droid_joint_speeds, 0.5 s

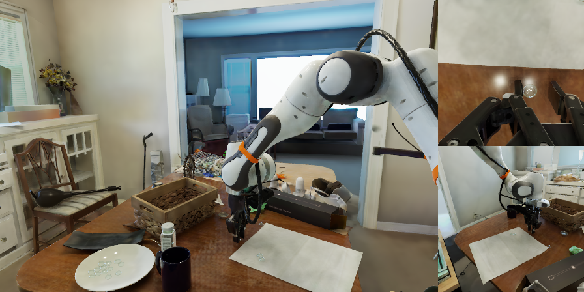R joints -31 36 5 -107 -4 142 -18, 564 -281 20, -2 2 -100, 11 99 2, 32. Camera 217 545 533, 45 -87 -20, -89 -46 -1

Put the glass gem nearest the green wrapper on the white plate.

[0.00, 0.00, 0.00, -0.01, 0.00, 0.02, 0.00, 1.00]
